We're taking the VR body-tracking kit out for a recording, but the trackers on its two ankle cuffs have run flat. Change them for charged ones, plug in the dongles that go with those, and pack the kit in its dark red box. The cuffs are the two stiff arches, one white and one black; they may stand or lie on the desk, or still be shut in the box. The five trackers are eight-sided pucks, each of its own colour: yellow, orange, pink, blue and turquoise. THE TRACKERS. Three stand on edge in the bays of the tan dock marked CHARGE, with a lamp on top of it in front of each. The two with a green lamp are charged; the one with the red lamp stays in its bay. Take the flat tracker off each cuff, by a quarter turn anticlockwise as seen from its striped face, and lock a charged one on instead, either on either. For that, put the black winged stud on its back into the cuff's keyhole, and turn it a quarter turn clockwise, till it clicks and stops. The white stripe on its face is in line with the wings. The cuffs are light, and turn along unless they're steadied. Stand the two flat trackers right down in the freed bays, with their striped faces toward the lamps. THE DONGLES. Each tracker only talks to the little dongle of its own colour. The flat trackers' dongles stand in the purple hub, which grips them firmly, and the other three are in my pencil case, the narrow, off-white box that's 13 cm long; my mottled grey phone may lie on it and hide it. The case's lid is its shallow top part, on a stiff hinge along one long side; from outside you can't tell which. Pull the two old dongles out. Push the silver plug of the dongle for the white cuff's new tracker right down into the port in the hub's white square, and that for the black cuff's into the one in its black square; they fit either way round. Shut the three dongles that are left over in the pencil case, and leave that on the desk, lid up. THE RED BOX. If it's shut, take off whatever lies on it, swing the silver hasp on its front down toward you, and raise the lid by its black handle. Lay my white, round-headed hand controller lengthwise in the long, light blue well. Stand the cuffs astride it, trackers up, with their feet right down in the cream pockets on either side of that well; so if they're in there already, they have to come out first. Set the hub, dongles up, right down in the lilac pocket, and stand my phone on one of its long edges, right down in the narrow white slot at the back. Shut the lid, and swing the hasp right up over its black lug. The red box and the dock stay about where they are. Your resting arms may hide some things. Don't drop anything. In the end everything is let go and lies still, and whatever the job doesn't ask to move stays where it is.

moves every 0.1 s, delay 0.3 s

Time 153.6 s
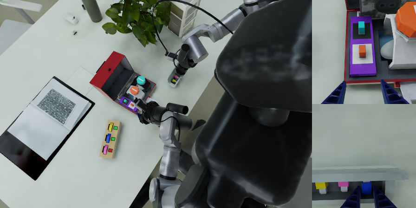C574 R542728359487599508551500586019e601626376 L483718302436568537550500586049e520667212

R493463502500500500488
R490452501499500499488
R477444503498499497495
R469442503497499495500
R462481505497500496500
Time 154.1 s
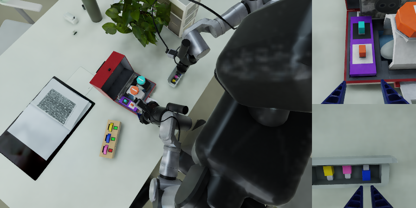C574 R542718358490599507551500586009e600622378 L483718302436568537550500586049e520667212

R465522505497500495500e461528487
R483531502498501495500e474527487
R491522502499502498500
R498511501
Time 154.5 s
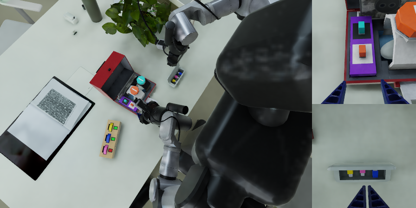C574 R529707359498600501550500587005e588620378 L483718302436568537550500586049e520667212

R501504500
hold
hold
R500508501
